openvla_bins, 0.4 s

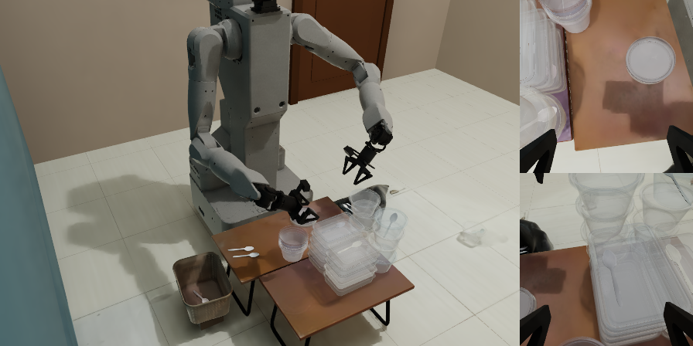R 191 139 1708, 83 26 49, 29 55 -78, 89. L 376 17 1906, -56 80 21, -33 -45 83, 88. Base. Camera 1338, 0 -83 -56

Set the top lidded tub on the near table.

145 127 132 129 127 123 255 164 113 135 127 104 141 255 128 128 128
